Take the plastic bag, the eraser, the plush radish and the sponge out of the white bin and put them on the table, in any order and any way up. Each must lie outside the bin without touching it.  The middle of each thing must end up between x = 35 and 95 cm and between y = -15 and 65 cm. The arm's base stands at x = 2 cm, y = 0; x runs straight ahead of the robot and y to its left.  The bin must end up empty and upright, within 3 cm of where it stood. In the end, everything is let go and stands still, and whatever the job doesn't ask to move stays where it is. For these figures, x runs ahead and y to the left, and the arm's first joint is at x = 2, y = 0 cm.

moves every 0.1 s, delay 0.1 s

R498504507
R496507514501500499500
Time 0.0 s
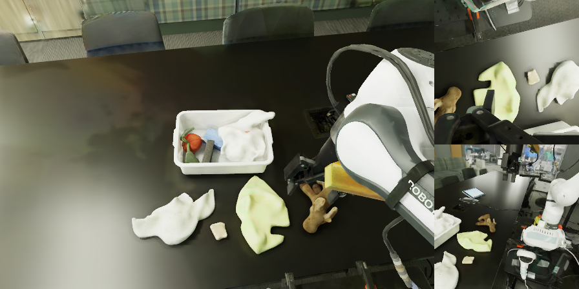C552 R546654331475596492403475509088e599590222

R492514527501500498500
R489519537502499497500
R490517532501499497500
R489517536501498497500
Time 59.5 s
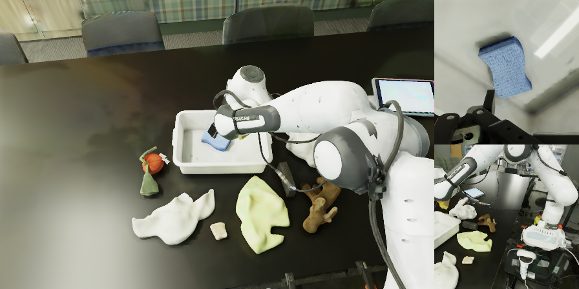C552 R503733443477595521428497431088e569620338

R504503521502494500500
R503503520501494501500
R502504518501494501500
R503503519501495501500
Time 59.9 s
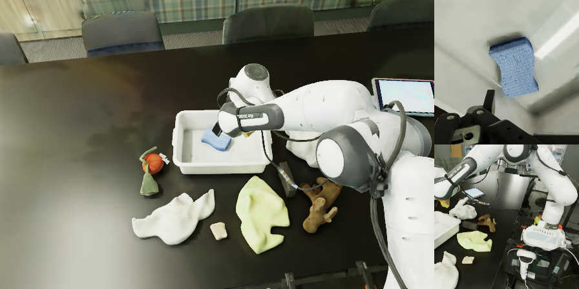C552 R506733446477595521432499427088e571621339

R503503518501496501500
R500503516501497501500
R498503514501497501500
R496503513
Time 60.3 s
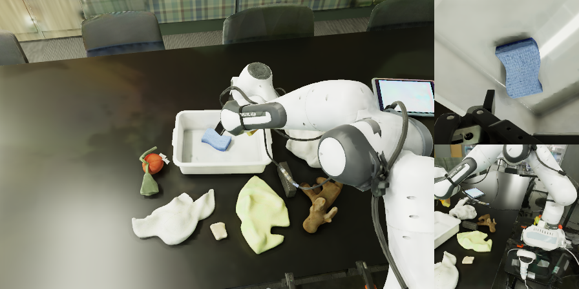C552 R507733447477595521433500426088e572622339

R496503513
R496503513
R497501514
R498498514
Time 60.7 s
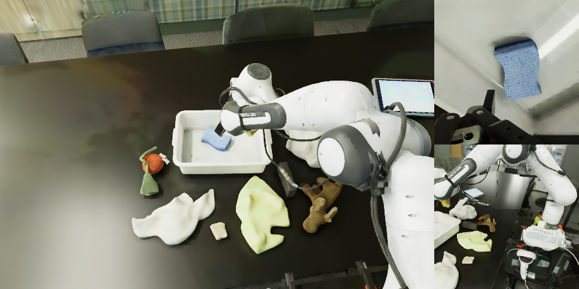C552 R507735447476595520435500424088e572623340

R498494512
R499493508
R499494503
R499497500
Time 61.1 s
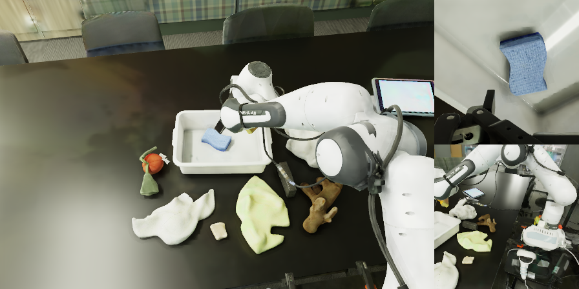C552 R507734451475595521435500424088e572626341

R500499498
R501500497
R501501497
R501501497
R501501497
R501501497
R501500497
R501500498
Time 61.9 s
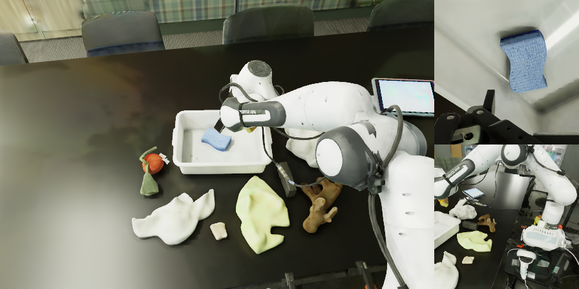C552 R506734451475595521435500424088e572626341

R501499498
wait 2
R501498500
R501498500
R501498500
R498505502
R496513504
R491527508501501501500
R487539512
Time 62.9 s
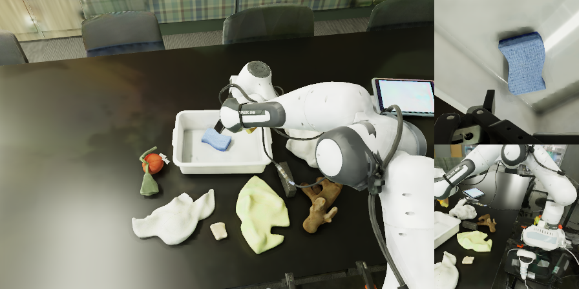C552 R506736450475595520435499424088e572627342

R487536515502502502500
R484540520503502503500
R483543524504502503500
R485536524504502503500
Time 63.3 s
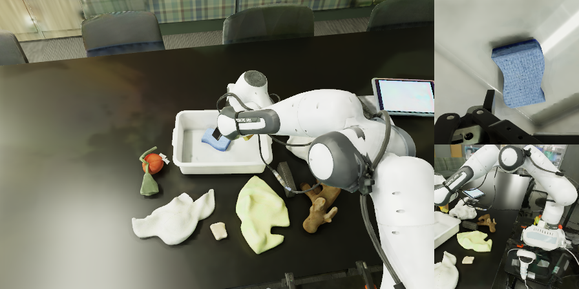C552 R504744450475595520435499424088e570632343

R485536524503502502500
R486534524503502502500
R488527522503501502500
R489526520503501501500
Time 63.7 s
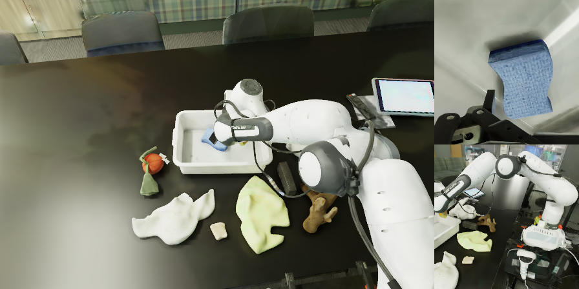C552 R500754453474594521435499424088e567643345

R491524518
R493520517
R494520515
R495518514
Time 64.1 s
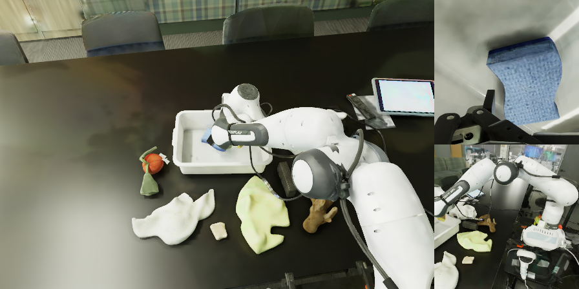C552 R498758455473594522434499425088e565649345

R496517512
R497517510
R497517509
R498515508
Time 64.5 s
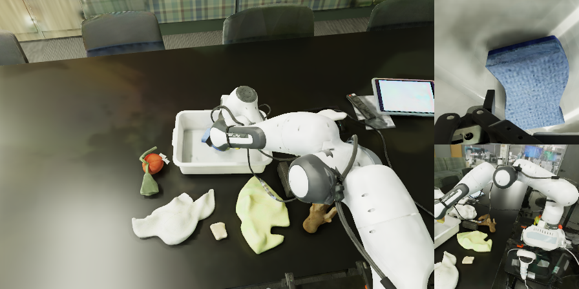C552 R497761456473593523434499425088e564654345

R499514507
R499514507
R500512506
R500510506
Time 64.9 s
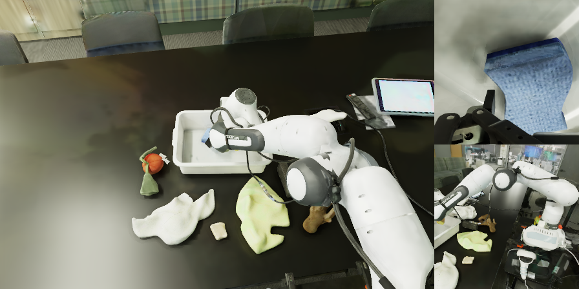C552 R497764456473593523434500425088e564656345

R500509506
R500508506
R500507506
R500507505
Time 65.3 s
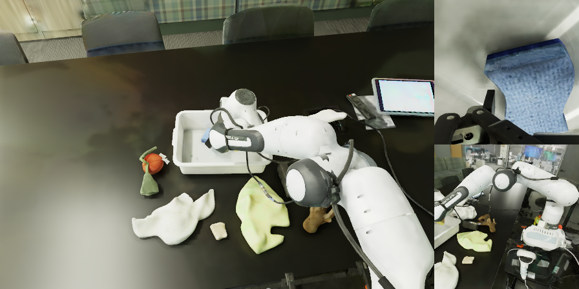C552 R497764456473594523434499425088e564658345

R500505507
R500501508
R500496509
R500493507
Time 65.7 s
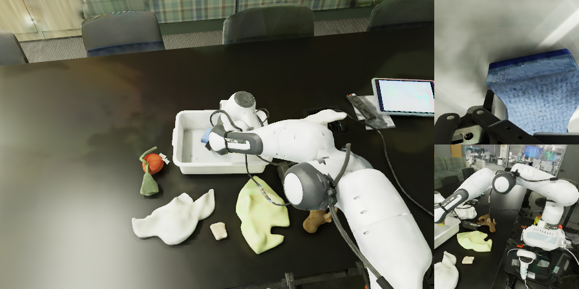C552 R497768456474594523434500425088e563661345

R500493505
R499496501
R499499499
R500501498
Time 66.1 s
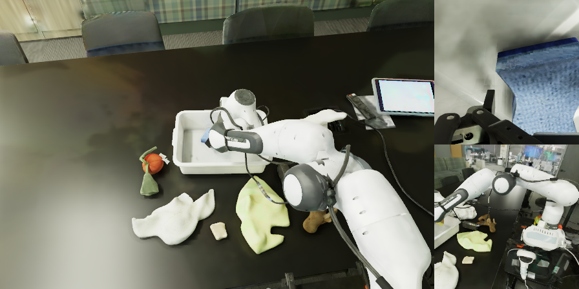C552 R497766458473593524434500425088e563662345

R500501498
R501501498
R501501498
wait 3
R501500499499500500460
R501500499499500500460
